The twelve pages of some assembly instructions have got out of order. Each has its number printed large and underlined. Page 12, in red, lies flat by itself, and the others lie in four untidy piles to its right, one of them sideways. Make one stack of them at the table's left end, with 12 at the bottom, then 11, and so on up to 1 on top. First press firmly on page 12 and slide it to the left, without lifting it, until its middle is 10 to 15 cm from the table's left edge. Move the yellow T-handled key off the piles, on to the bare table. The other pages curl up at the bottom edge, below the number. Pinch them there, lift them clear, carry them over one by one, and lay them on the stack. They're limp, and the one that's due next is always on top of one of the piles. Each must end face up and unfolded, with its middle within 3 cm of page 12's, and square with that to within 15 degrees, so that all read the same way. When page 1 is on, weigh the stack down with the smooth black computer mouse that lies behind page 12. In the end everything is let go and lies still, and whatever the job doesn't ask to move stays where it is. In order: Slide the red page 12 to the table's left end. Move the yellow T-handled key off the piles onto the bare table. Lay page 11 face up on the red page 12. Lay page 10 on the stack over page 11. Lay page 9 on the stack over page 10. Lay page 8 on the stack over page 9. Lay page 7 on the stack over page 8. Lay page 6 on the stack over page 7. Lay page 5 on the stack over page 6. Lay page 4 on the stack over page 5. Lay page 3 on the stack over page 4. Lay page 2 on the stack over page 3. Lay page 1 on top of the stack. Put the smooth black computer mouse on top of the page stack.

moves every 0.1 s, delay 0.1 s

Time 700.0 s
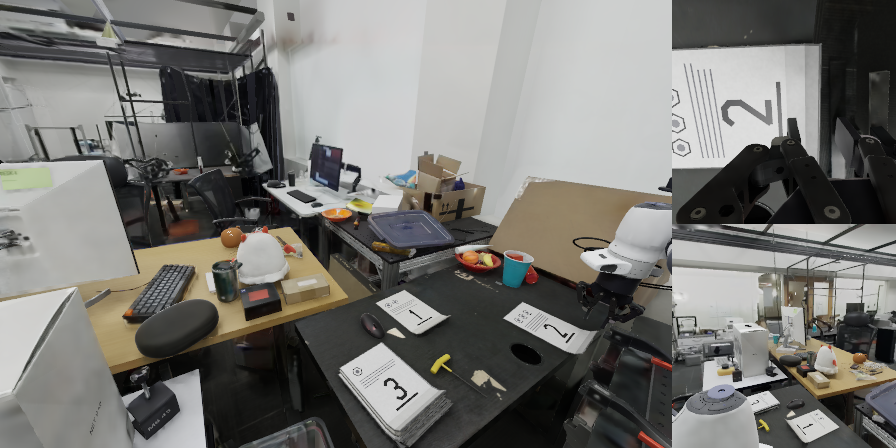C521 R683632406497600505555506417035e698470357

R502495496502496503500
R500495498502498503500
R497494500502499503500
R495494501503500503500
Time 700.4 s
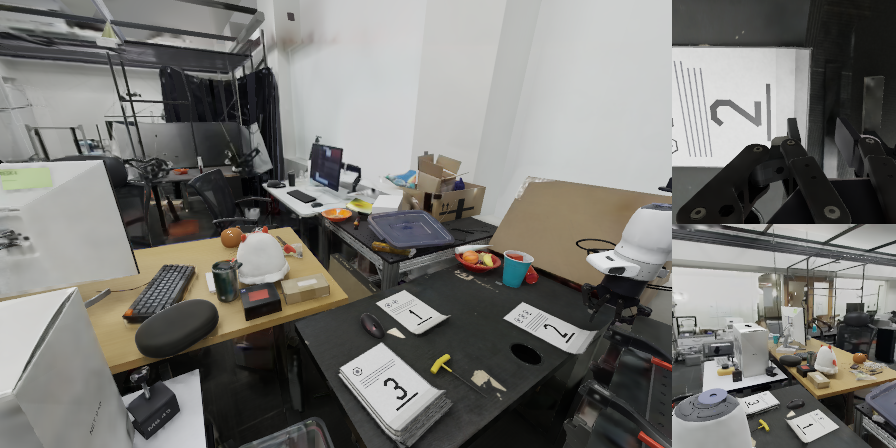C521 R685633404497600505559505419035e699470356

R494494502503500503500
R494494502502500502500
R497495501
R499496500
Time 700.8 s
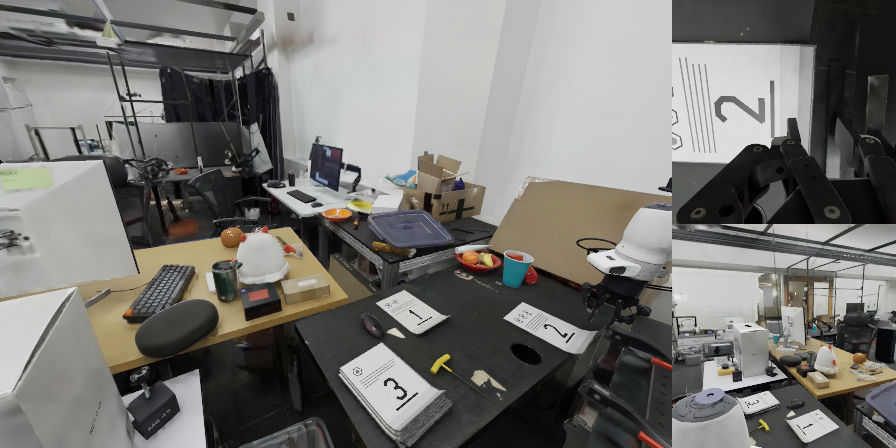C521 R684632404496600506559507419035e699470355

R499497501
R500498500
hold
hold
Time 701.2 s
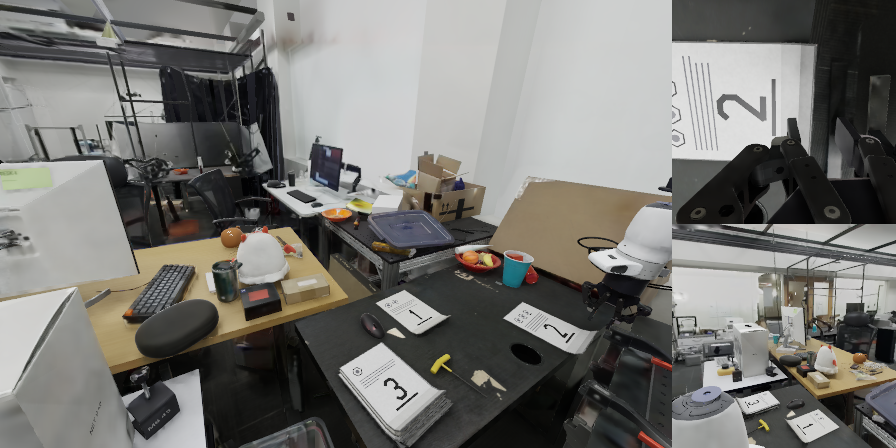C521 R684631404495600506559508420035e699469355

hold
hold
R499513506
R498524510
R498525510
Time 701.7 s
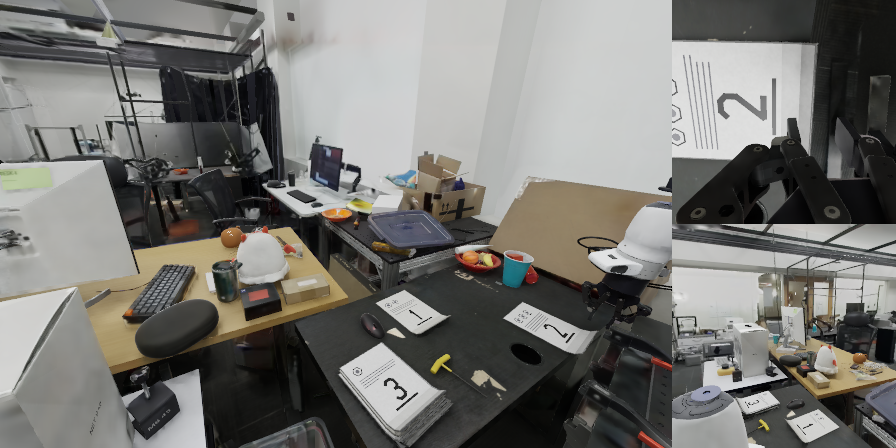C521 R684631404495600507559508420035e700470355

R498533511
R500536509
R502533508
R502531507
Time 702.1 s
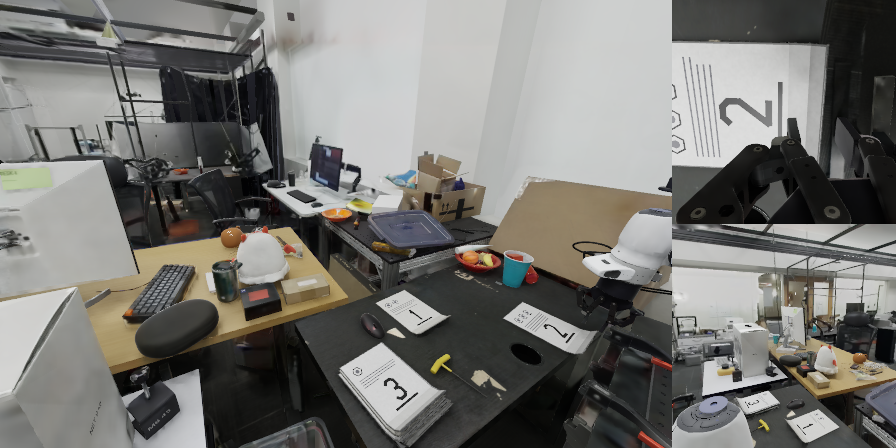C521 R683636406495600507559508420035e700474358

R502527506
R502525506
R501524505
R501520505
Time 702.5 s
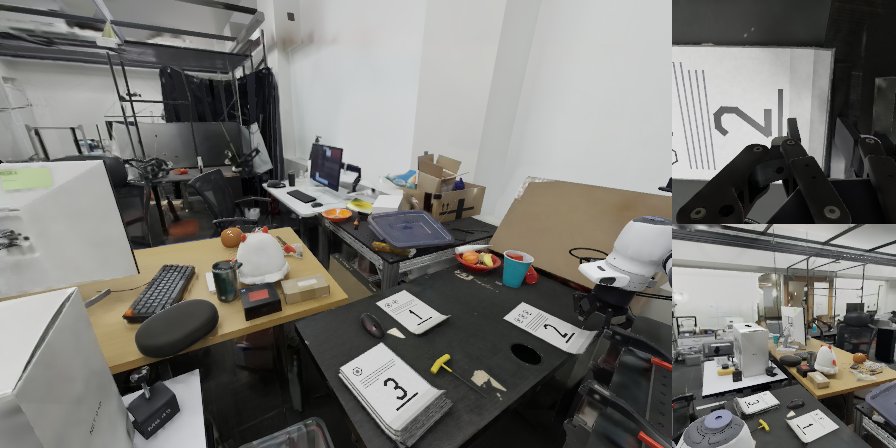C521 R683641407495600506559508419035e700479360

R501520504
R501520503
R501517503
R501517503
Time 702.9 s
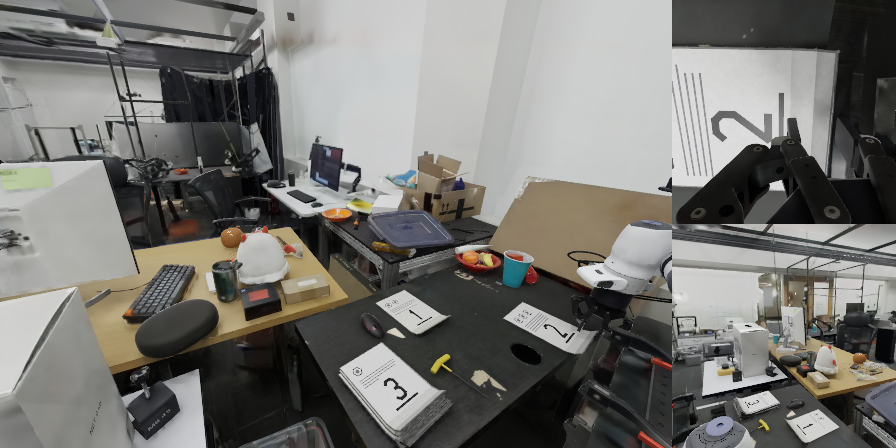C521 R683644407495600506559508419035e700481361

R501517503
R501516502
R501516502
R501515502
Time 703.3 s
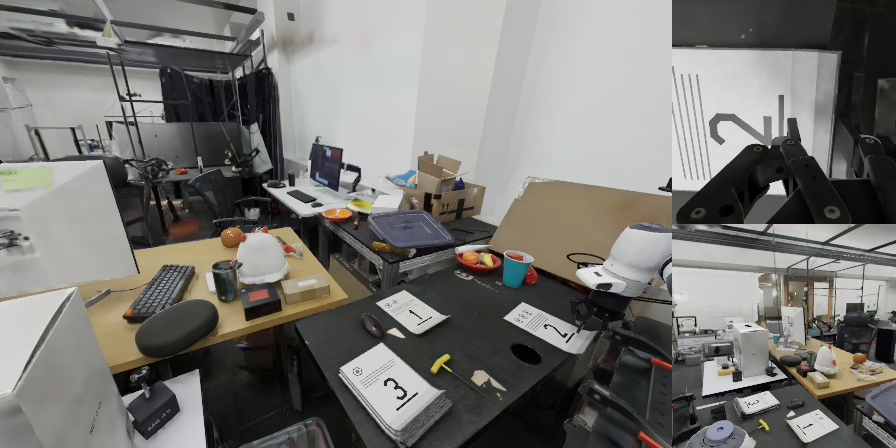C521 R682646407495600506559508419035e700483362

R501514502
R501513502
R501512502
R501512502500500500465
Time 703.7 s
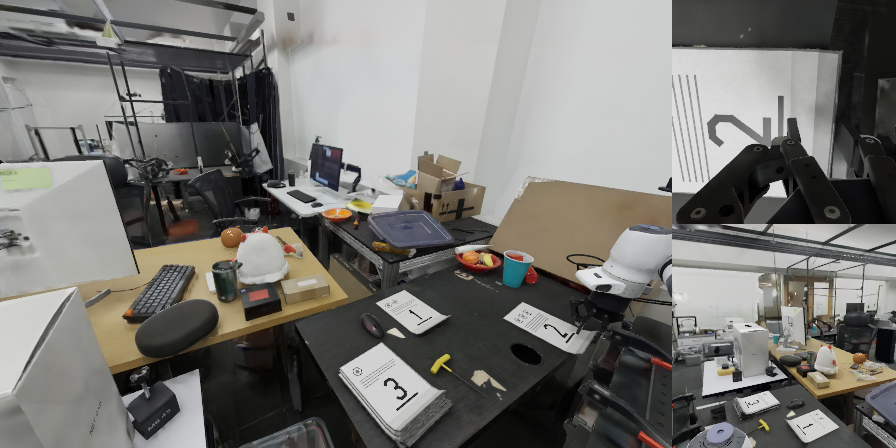C521 R682646407495600506559508419035e700484362

R501511502500500500465
R500510502500500500468
R500507502500500500478
R500504501500500500488
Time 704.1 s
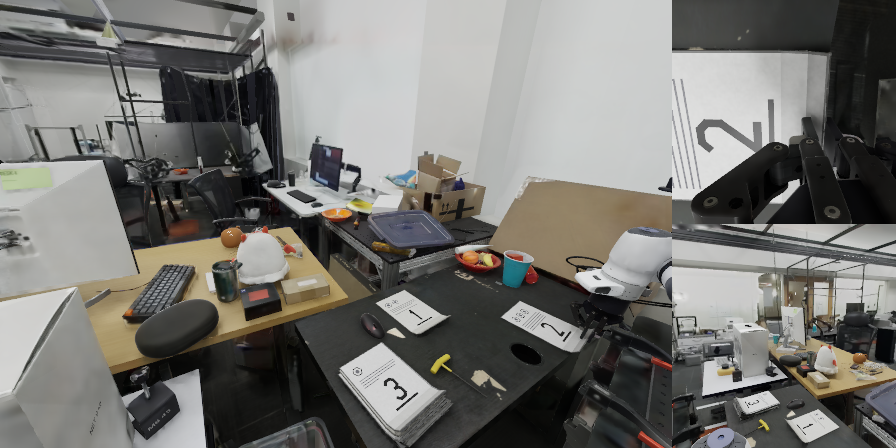C521 R683649407495600506559508419007e700486363

hold
hold
hold
hold
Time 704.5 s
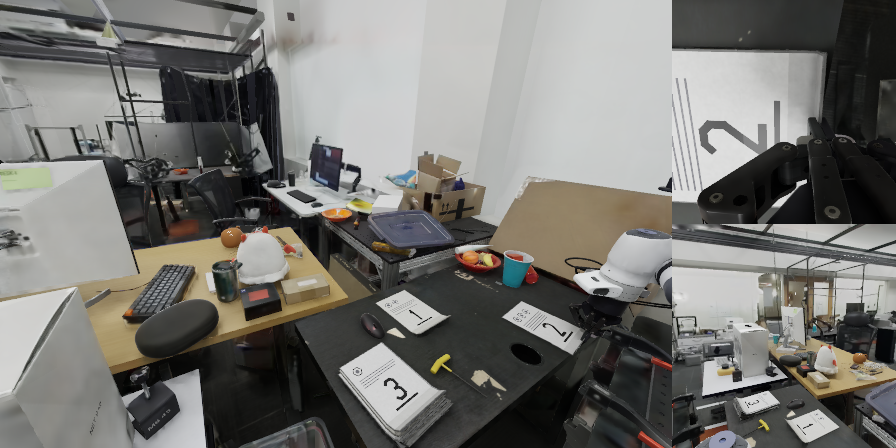C521 R683650408495600507559508419002e699486364

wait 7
R500488500
R499477501
R497455503
R494436504
R493422504
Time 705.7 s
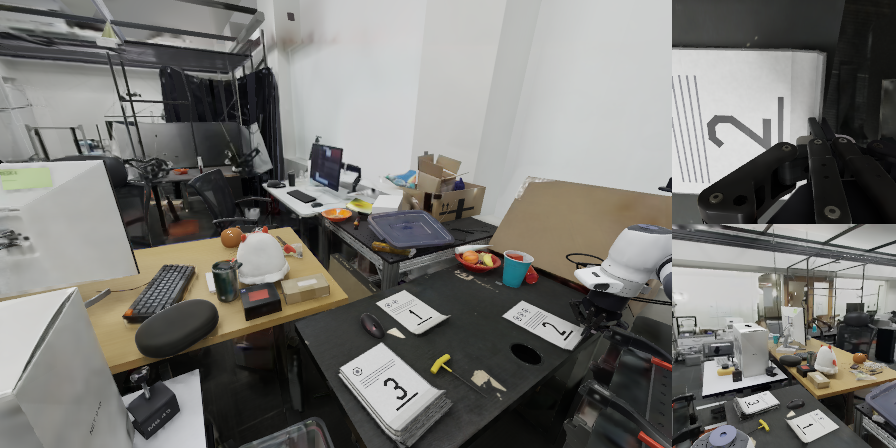C521 R682645410494600508557510419002e699482362

R493416500498498498498
R492416497497497498498
R490417495497497498498
R489420495497497498498
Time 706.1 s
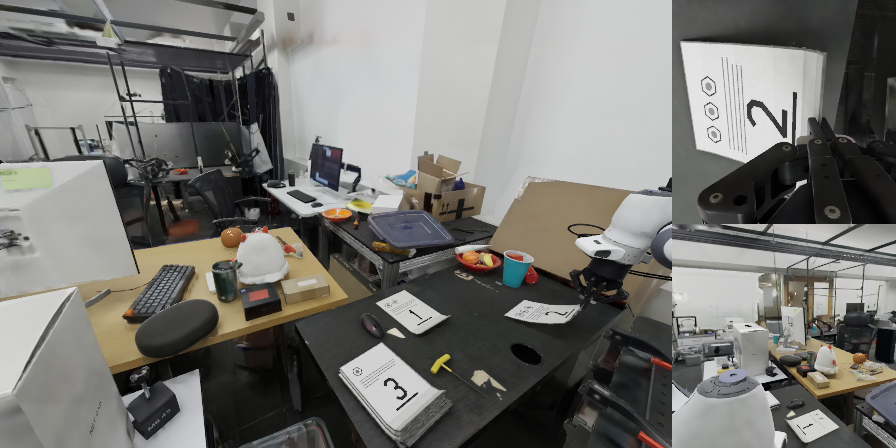C521 R680623416493599510556512418002e699466352

R490422495496497498498
R481427492496497498498
R472432490497497498498
R463451484497497498498
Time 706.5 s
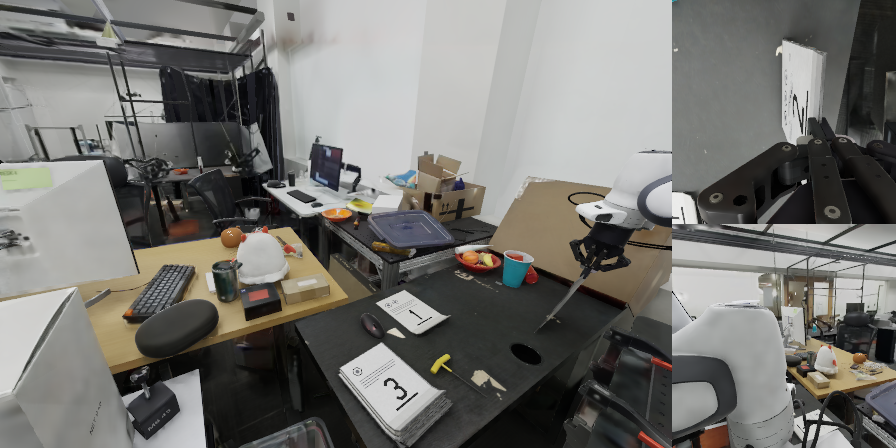C521 R675601420493599510556512418002e695451340

R459467480497497497498
R458480478497497497498
R457488479497498498498
R457491481497500498498
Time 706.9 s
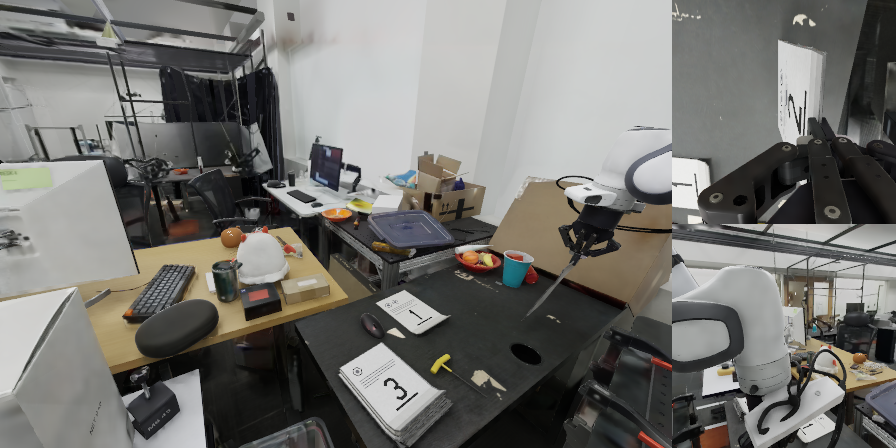C521 R664591417493599509558512420002e687443335

R456493483498501498498e465485500
R454494485e464486501
R453493486
R455493487
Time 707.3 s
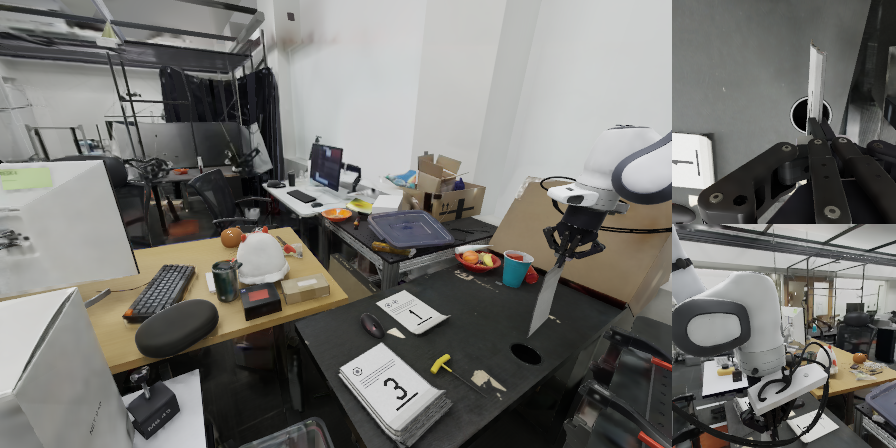C521 R648590412493600506559510420002e680441337

R456493488
R456494488
R456494489
R455494489
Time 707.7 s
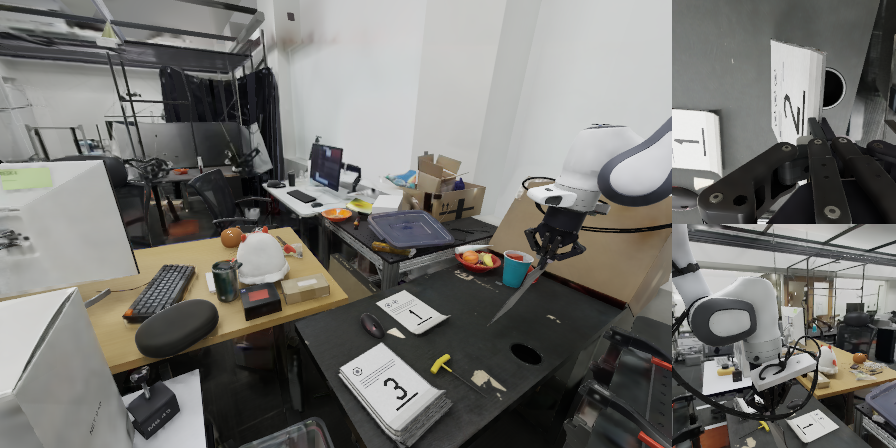C521 R633590409493600506559509419002e673439339

R455494489
R456495489
R456495489
R457495490
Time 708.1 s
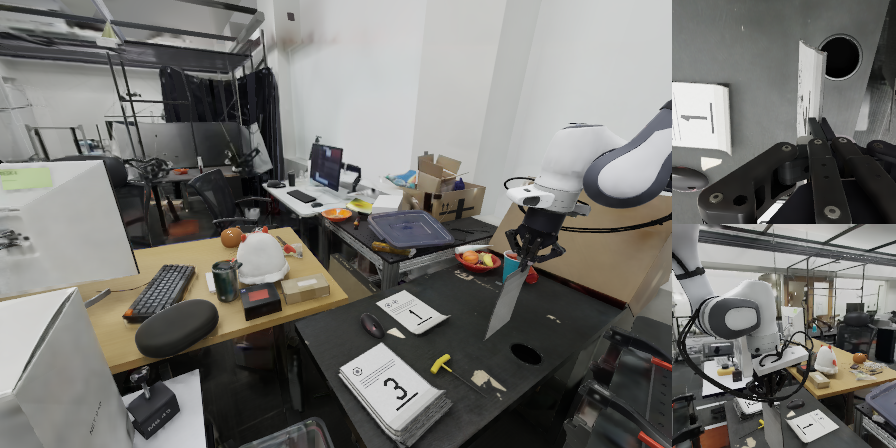C521 R619589405493600506558509419002e667439341

R458496491
R458496493502500497498
R457496495502500497498
R457496496
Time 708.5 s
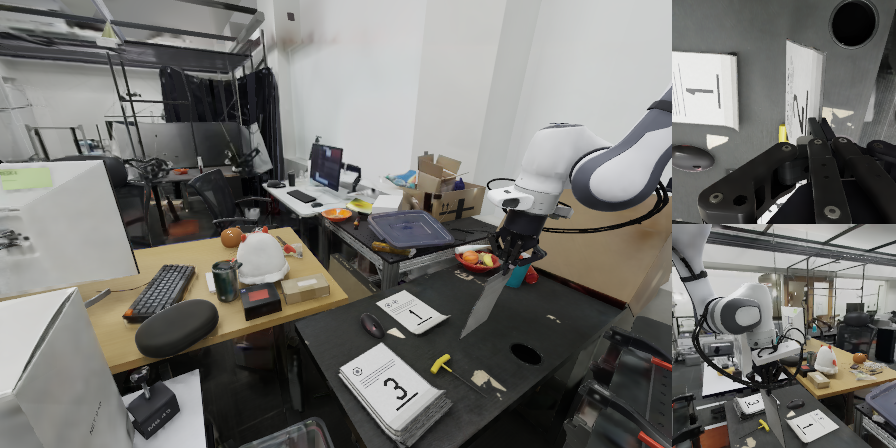C521 R604589400493600506558509419002e661439342

R456496495
R456498495
R455499495
R454500495
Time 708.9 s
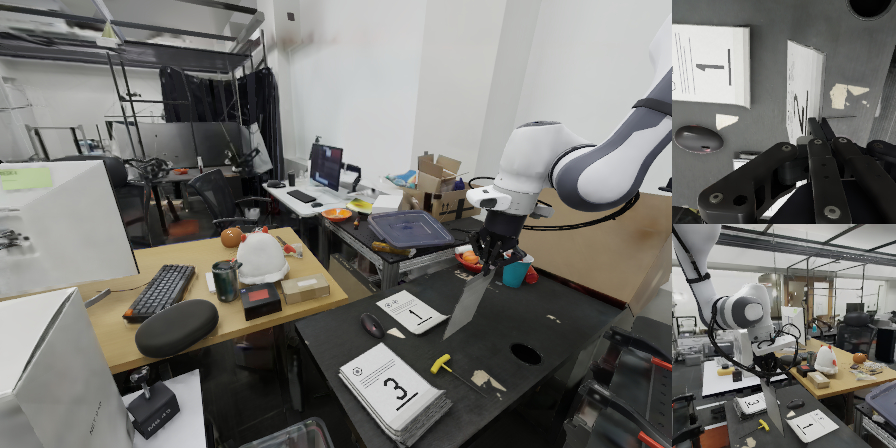C521 R591588397494600508558510419002e655439344

R453501495
R452502494
R452502494
R451502494
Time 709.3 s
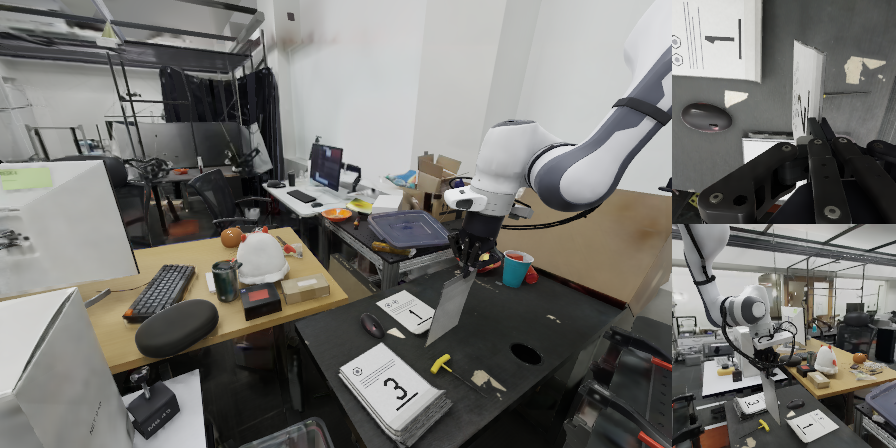C521 R577587394494600508558510419002e650441347

R452502494
R451502495
R451503494
R451503494
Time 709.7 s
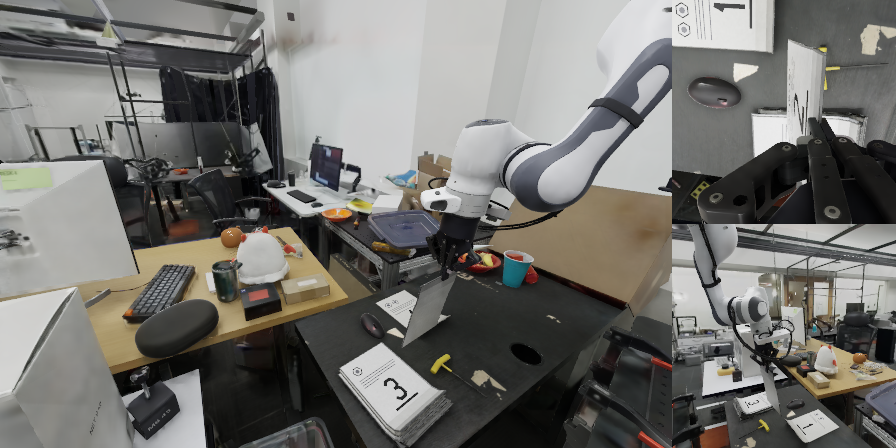C521 R562587391494600508558510419002e644444350

R451504494
R451505494
R451506495
R450507494
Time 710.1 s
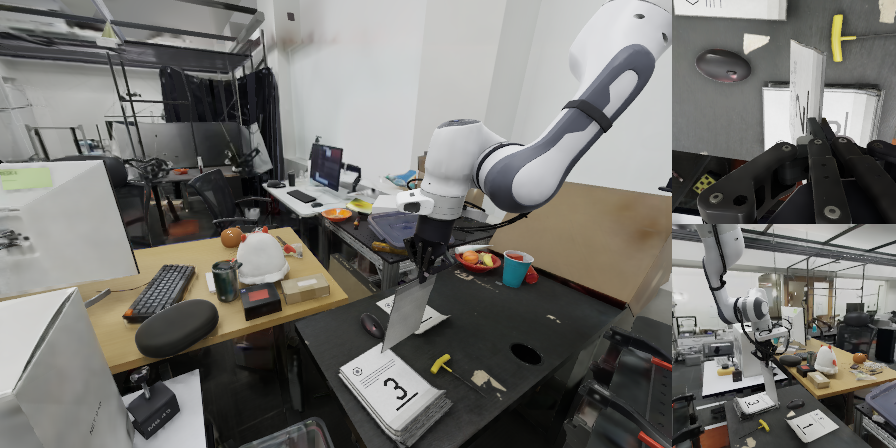C521 R548587388494600508558510419002e637448354

R450509494
R450509494
R455515488e465523508
R459521483e465523506
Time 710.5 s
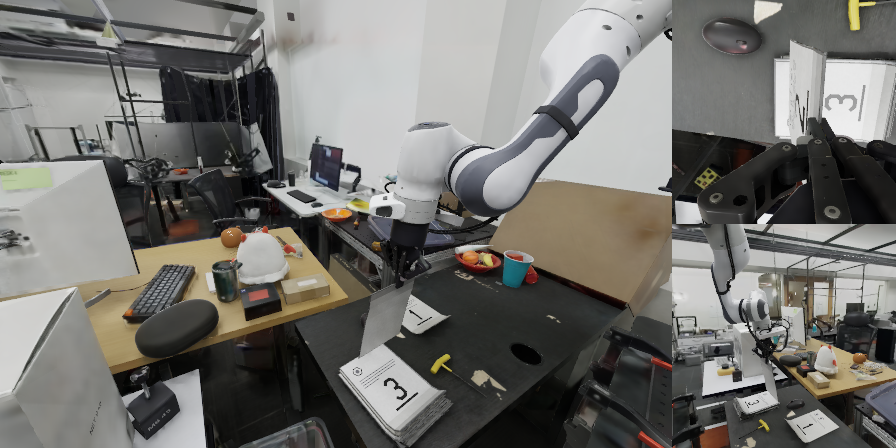C521 R534588385494600507558510419002e630454357

R473518487
R491522483
R507524482
R517529478
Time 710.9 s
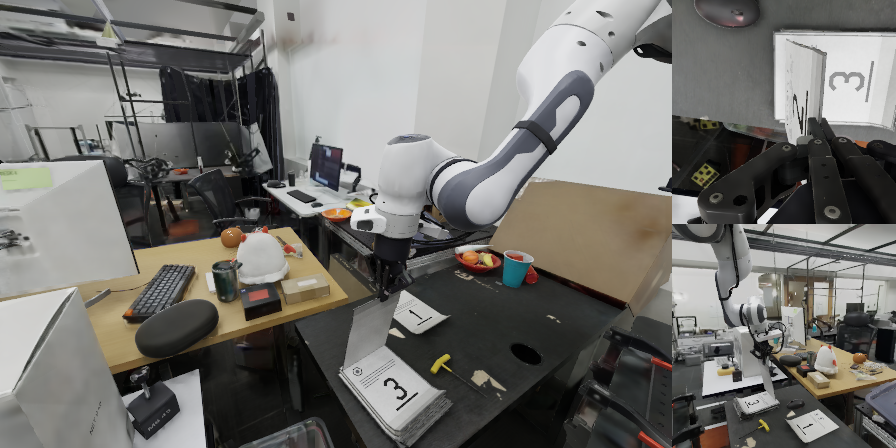C521 R527594379494600507558509419002e622458358

R520531472
R522534469
R521535469
R520533471
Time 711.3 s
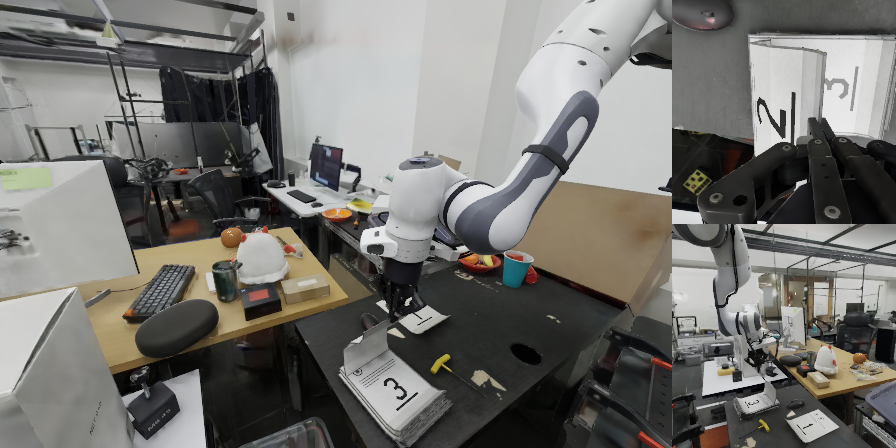C521 R532604372495600507558509419002e620460358

R519534472
R518534472
R518535472
R516537474
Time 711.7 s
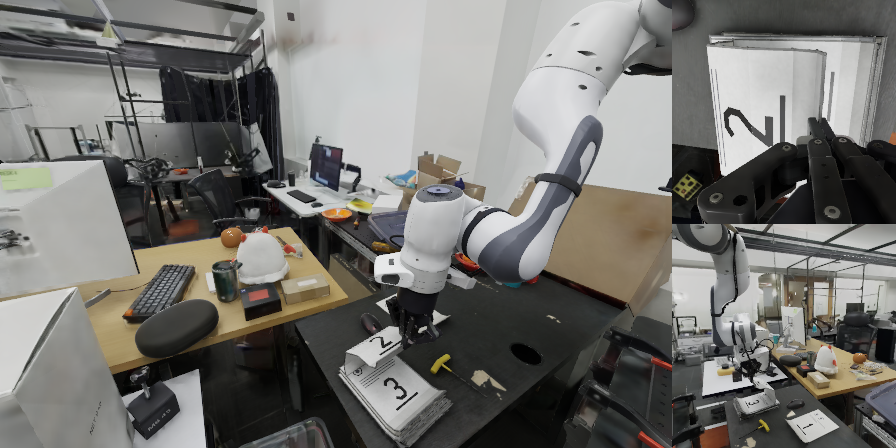C521 R539614363495600507558509419002e616463359

R514539477
R511539481
R508539484
R503535489
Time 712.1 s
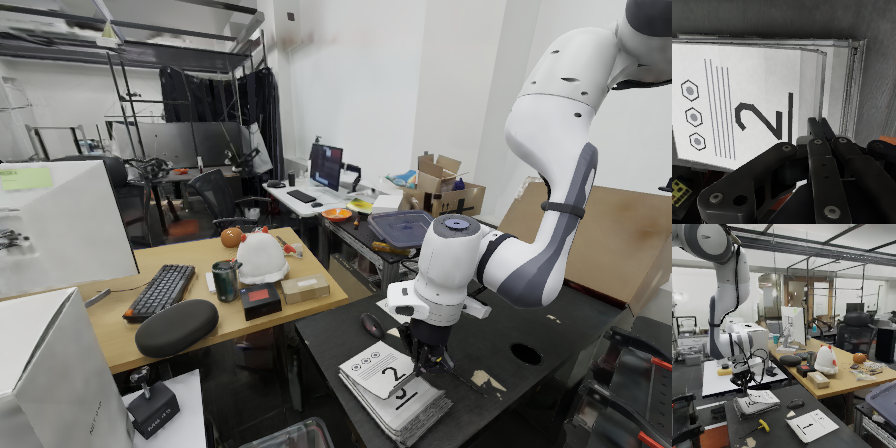C521 R544625356496600507558508419002e611468359

R500533492e478524498
R497527495e480521498
R496523496
R494518498
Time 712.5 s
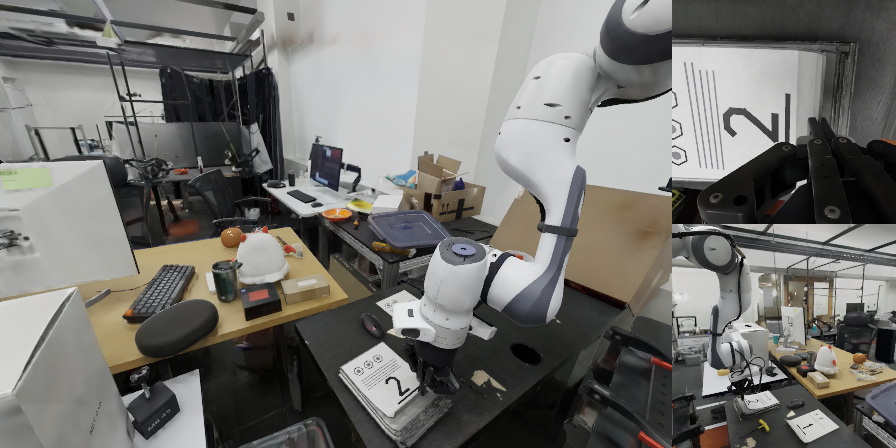C521 R547634354496600507558508419002e607474360

R494514499
R495511500
R495508500
R496506500500500501533
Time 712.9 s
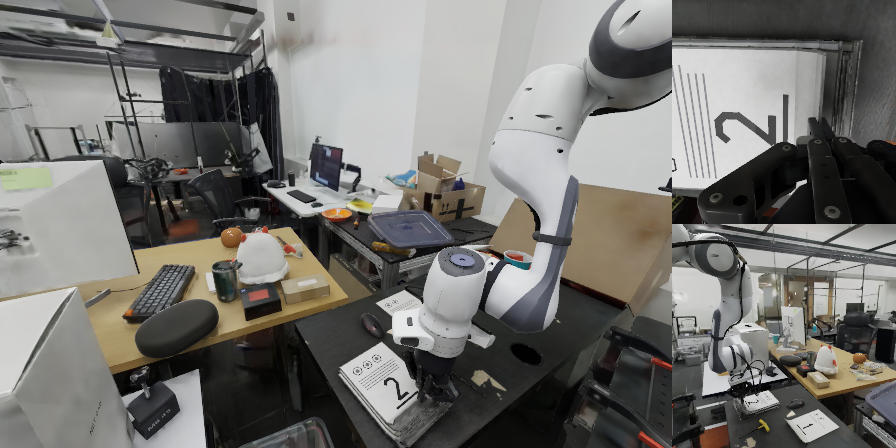C521 R546638353496600507558508419002e605477360

R496504500500500501533
R496503500500500501530
R496502500501500500521
R496502500501499500511
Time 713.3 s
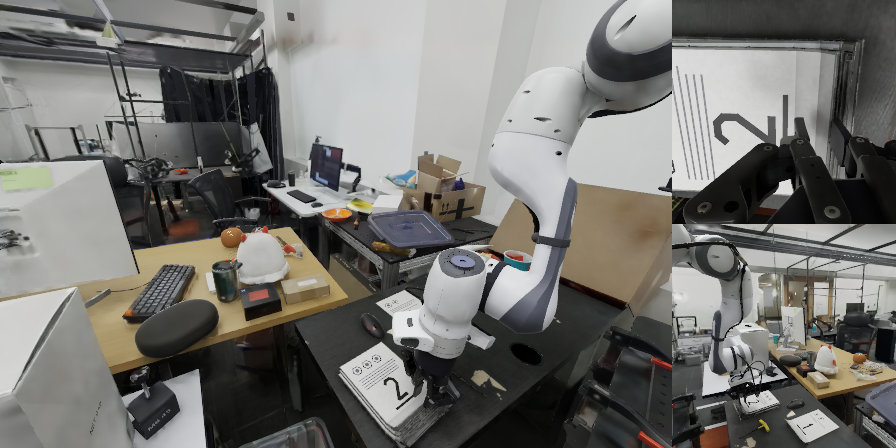C521 R546639353495600506558508419028e604478360

R496502499
R498502500
hold
hold
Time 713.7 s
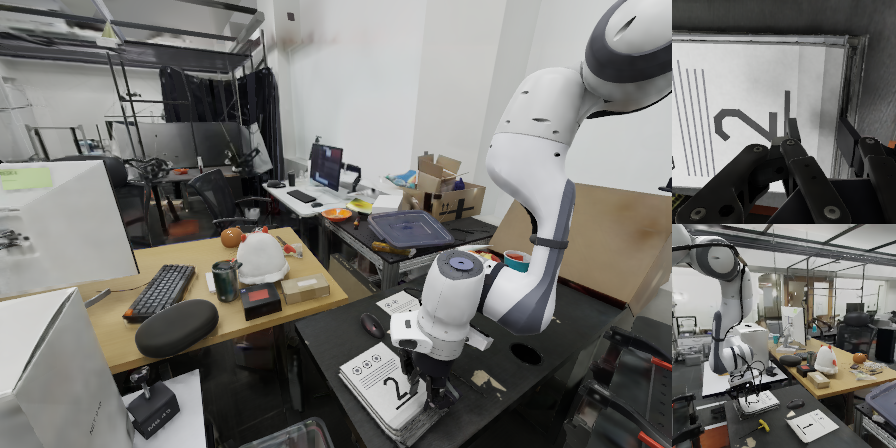C521 R545639353495600507558509419035e604478359

hold
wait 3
R500477500
R500455500
R501456499
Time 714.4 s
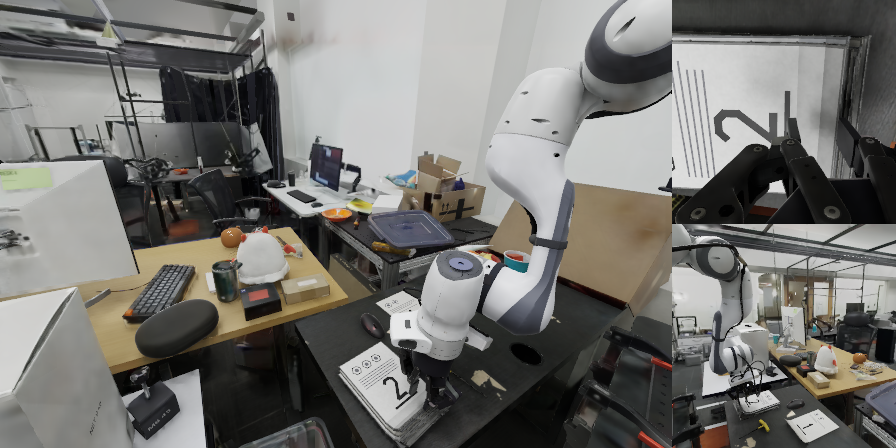C521 R545638353495600507558509419035e604478359

R505463498
R510476498
R512487496
R511491496499499497500
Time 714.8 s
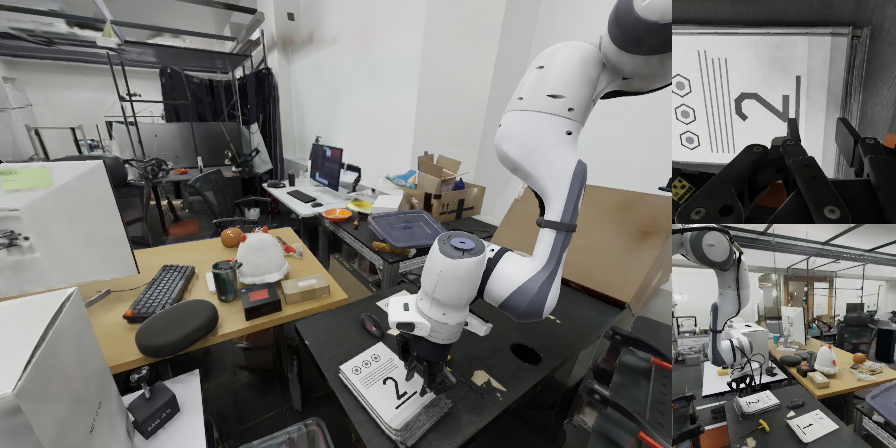C521 R543630354493599508557510419035e606471357

R508493498
R505494500
R501496501
hold
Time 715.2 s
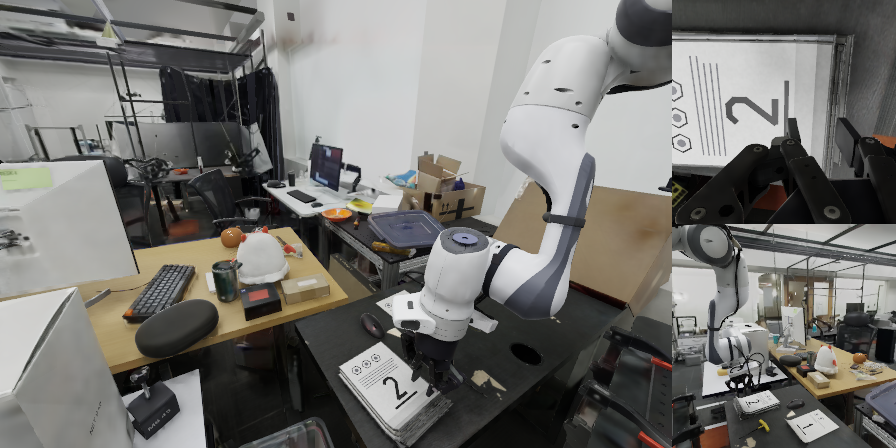C521 R546628353495600507558508419035e608469357

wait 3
R499502500
hold
hold
R499502500
hold
hold
R499502501e499502501
R500503504e500502501
R502504509498500499500e500503502
R504505515e500503503
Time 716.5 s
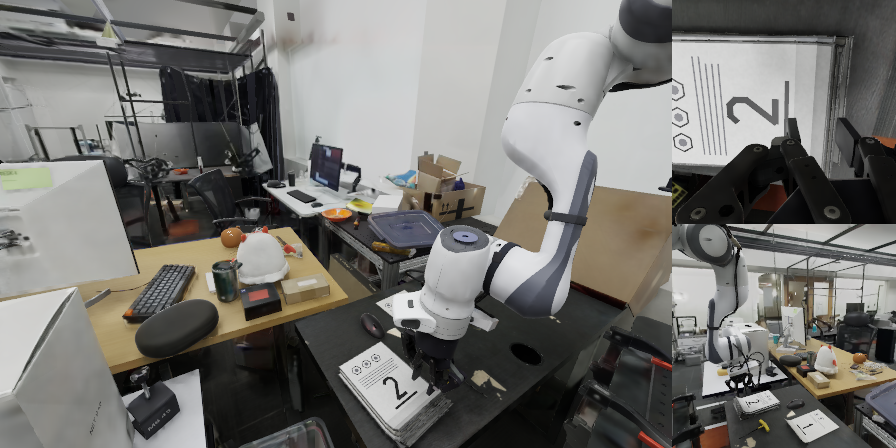C521 R546628353496600507558508419035e608469357

R506506522497500498500e501504503
R507507527496500498500e501504504
R508508531496500499500e502505505
R508508536495500500500e502506505
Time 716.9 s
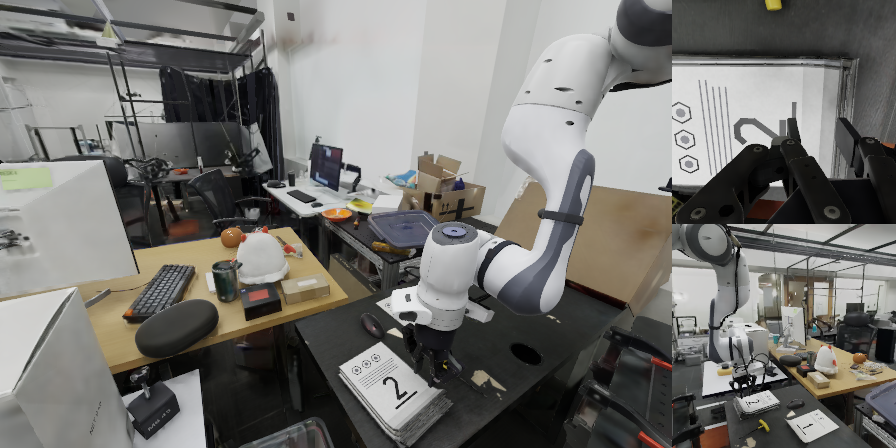C521 R549629359500600505558504418035e609469358

R510509540496500501500e502506506
R511509545496500501500e502507506
R513509548497500502500e502508506
R514509551497500503500e502508506
